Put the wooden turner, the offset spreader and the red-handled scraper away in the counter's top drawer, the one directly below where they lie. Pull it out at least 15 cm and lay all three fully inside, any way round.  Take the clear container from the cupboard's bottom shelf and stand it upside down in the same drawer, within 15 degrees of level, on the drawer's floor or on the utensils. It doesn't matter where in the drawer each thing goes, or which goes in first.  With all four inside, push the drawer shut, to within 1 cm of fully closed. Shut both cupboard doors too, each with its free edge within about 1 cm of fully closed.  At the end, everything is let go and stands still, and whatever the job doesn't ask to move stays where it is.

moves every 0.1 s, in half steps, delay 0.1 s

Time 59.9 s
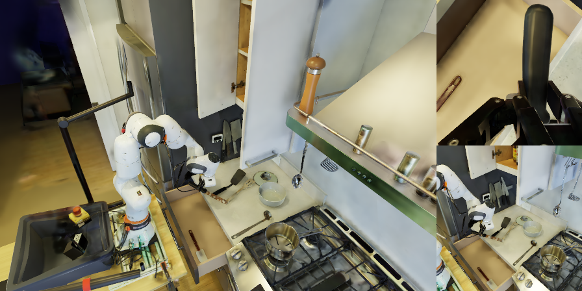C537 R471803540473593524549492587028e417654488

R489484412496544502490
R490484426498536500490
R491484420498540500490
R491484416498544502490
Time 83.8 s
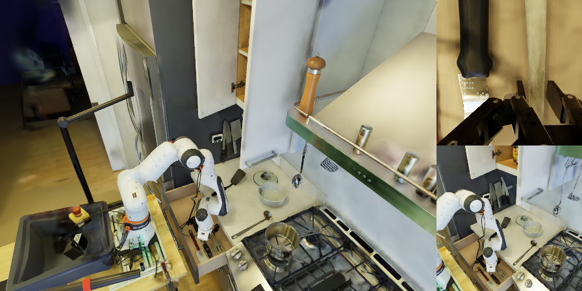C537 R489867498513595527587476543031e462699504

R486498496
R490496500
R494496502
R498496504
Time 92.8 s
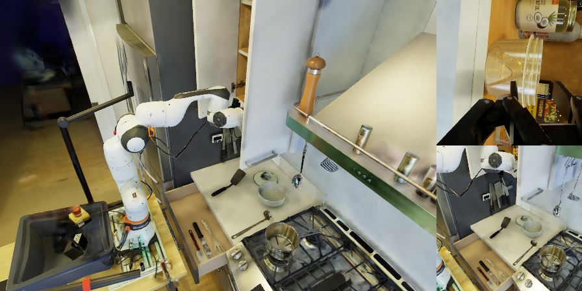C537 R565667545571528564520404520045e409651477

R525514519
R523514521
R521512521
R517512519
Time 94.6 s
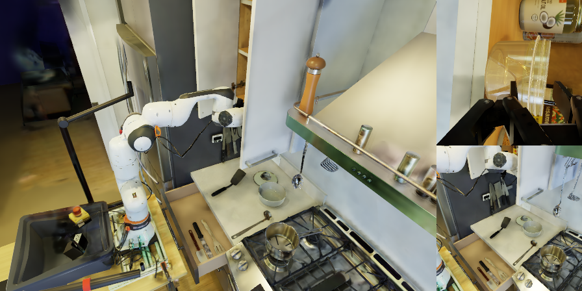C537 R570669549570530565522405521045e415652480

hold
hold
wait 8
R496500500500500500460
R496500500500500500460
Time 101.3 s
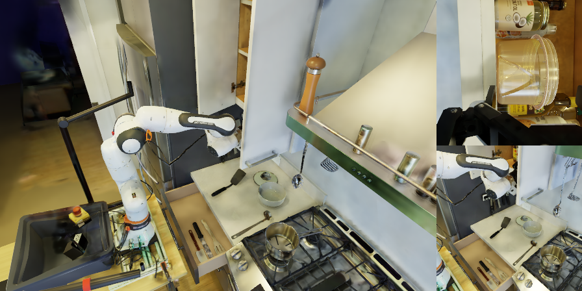C537 R561676544576489564491401493088e407650475

R500508496
R500506498
R500506498
R500508498
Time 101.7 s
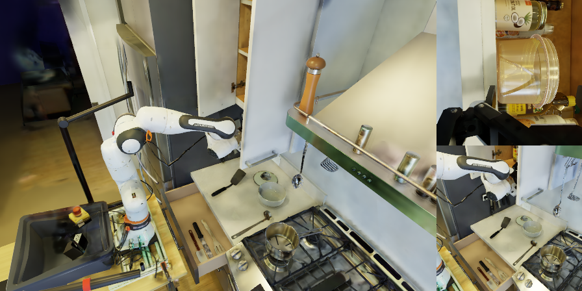C537 R561676544575486564489401491088e407650474

R500506500
R500506502
R500502504
R500502504
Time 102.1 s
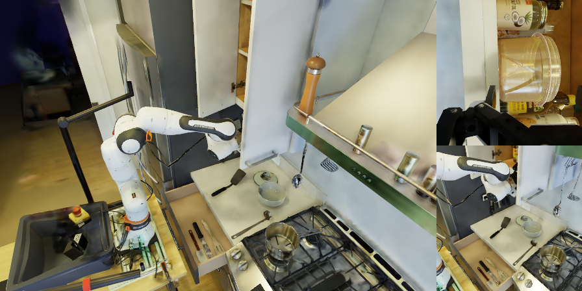C537 R561677543575486564489401491088e407650474

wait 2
R510500510
R517498517
R525496523
R533494525
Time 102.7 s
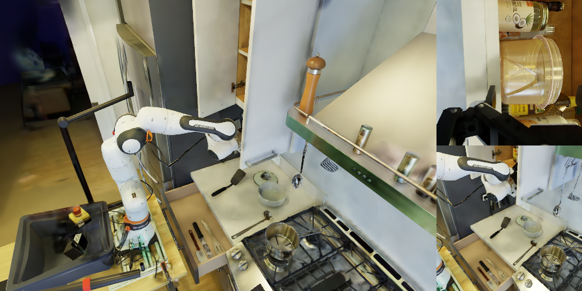C537 R561677544575486565489401491088e408650475

R533494523
R531494519
R530494515
R526492513
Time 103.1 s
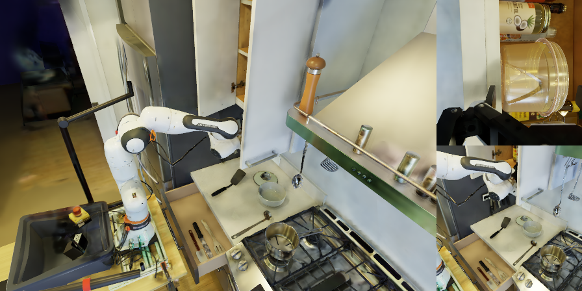C537 R564677547574486565489401491088e411651476

R524492513
R524492513
R524494513
R524494513
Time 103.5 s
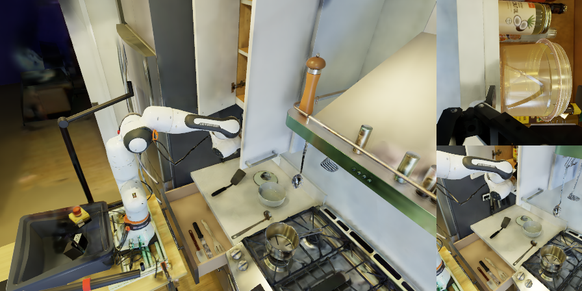C537 R565676549574485566488401491088e413651478

R524494513
R524494513
R522496511500504506500
R518496507500504506500
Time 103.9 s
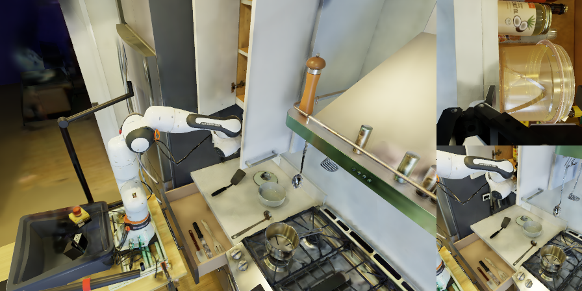C537 R567676550574485566488401492088e414652478

R514498504502504506500
R512496502502504506500
R510498502502504506500
R510496502502504506500
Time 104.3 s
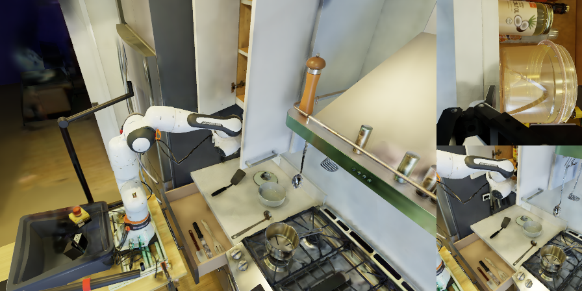C537 R568676550574486566488401492088e415652479

R508496502
R506498502
R504500500
R504502498
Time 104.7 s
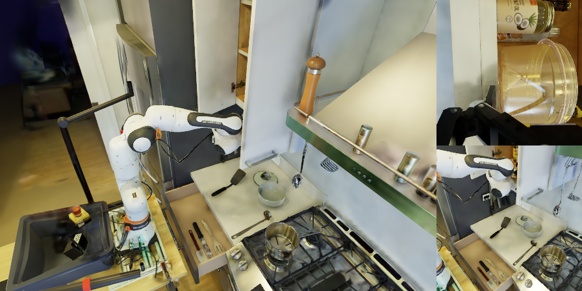C537 R569675551575487565490401492088e415652479

R502502496
hold
R500498496
R500498496
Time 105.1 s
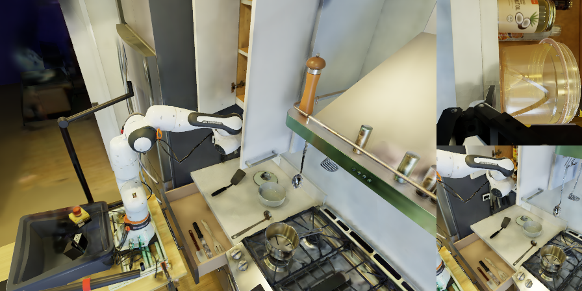C537 R569676551575487564490401491088e416652480

hold
hold
hold
hold
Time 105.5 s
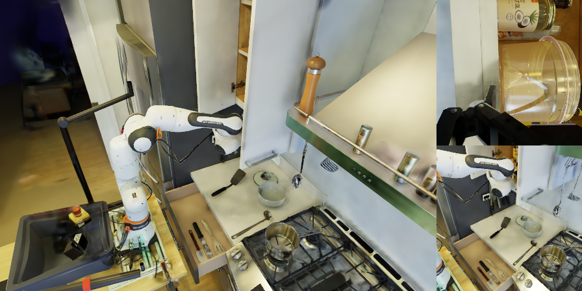C537 R569676551576487564490401491088e416652480

R498498502500498498460
R498498500500498498460
R498498500500498498460
R498500500500498498460
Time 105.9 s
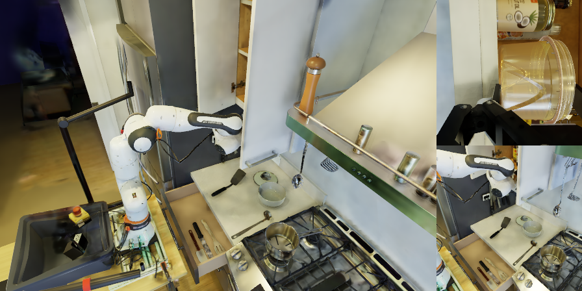C537 R569676551576487564490401491077e416652480

R496500502500498498460
R496500502500498500460
hold
R496502500
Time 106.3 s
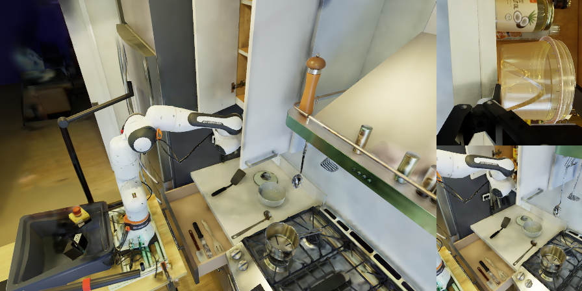C537 R569675551575486564490401491077e416652480

R498502500
R498502500
R492490498
R488476494
R467468479
R451462468
R443466464
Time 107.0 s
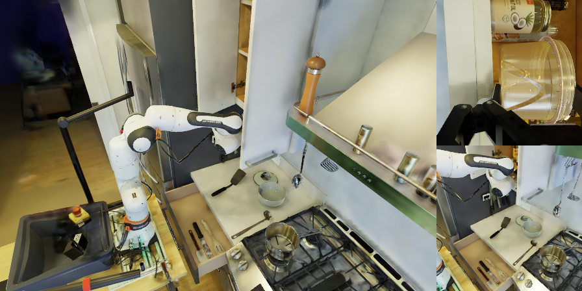C537 R568673550575486565490401491077e414652479

R437476464
R441486468
R447492470
R455496475
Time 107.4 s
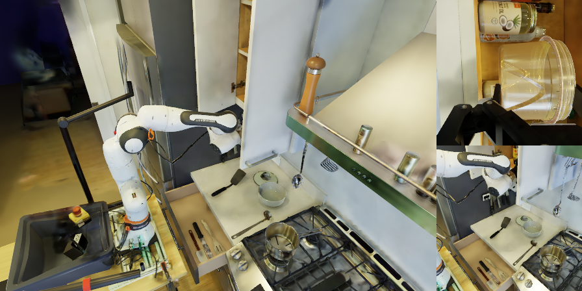C537 R562669546574485565489401490077e408650475

R461498477
R467498479
R469498481
R471498481
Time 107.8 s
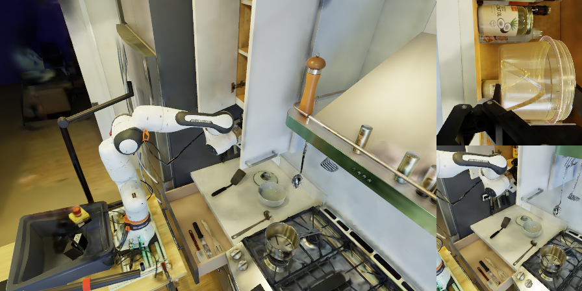C537 R558668544574485565489401490077e404650473

R473496481
R477498483
R482498485
R486500488
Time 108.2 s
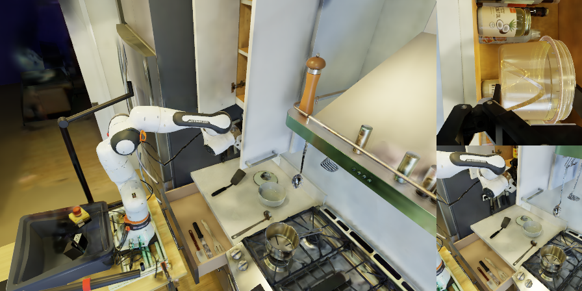C537 R555668543574485565489401490077e402649472

R490500490
R492500490
R492500492
R492498492
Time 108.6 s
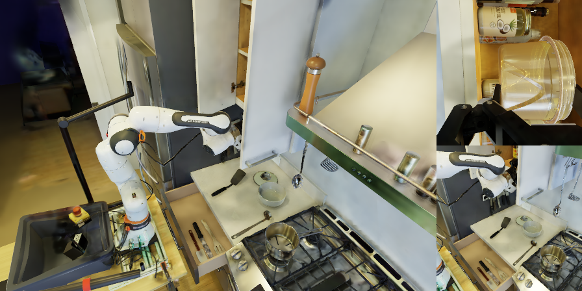C537 R555668543574486565489401491077e401649472

R492498496
R494498498
hold
R500502504
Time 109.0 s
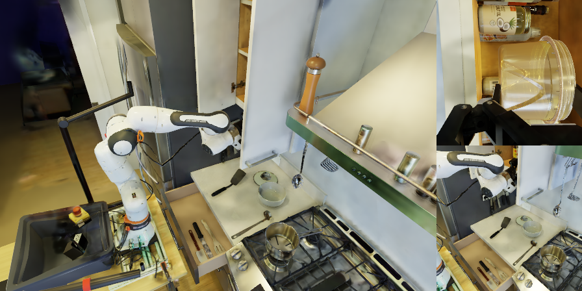C537 R554668541575487565490401491077e399649471

R502502504
R502502504
R504502502
R504500502
R504500502
R488526502506496514490
R472550501511490528490
R458570499515486540490
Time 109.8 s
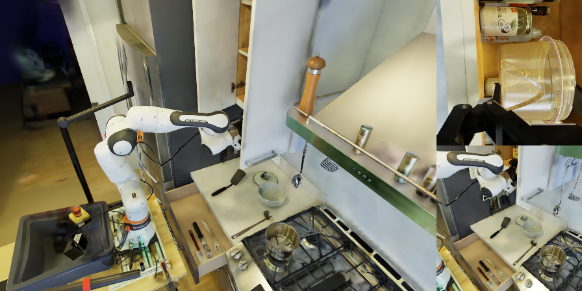C537 R553670542575489565494401490077e399649471

R446574496517484547490
R440572492518484549490
R436570490520484549490
R434572490522484549490
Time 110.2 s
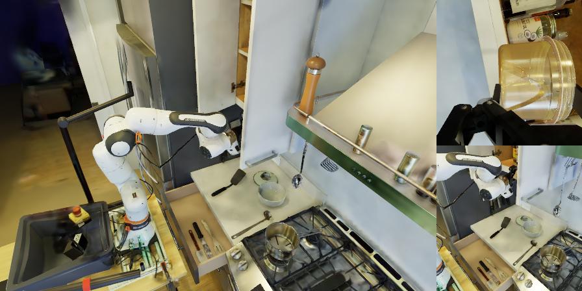C537 R548681543570501571518403484077e397649469

R434574490522484549490
R434574492522482549490
R434572494522482549490
R434570496524482549490
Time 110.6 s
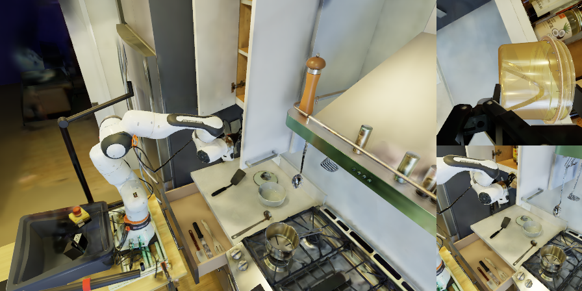C537 R540694541564512576543413478077e394649466

R432568498524482551490
R432568498524482551490
R432568498524482551490
R432568498524482551490
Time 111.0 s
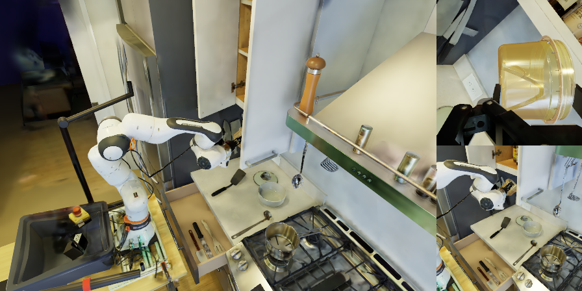C537 R532706541553520582566429475077e393649464

R430570498524484551490
R448544500519488537490
R448544500517490537490
R446546502517490539490
